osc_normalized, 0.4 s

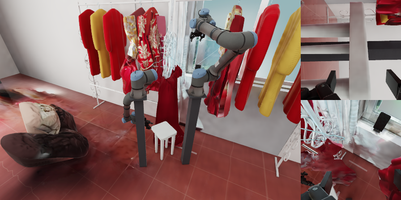R 381 -337 1460, 48 -1 -88, 1 -100 1, 88. L 278 129 409, -41 -91 1, 0 0 100, 76. Camera -1251 210 1756, 85 -3 -52, -5 -100 -2

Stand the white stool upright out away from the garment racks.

[0.000, 0.000, 0.000, 0.000, 0.000, 0.000, -1.00, -0.080, -0.275, 0.000, -0.001, -0.001, -0.139, -0.46]
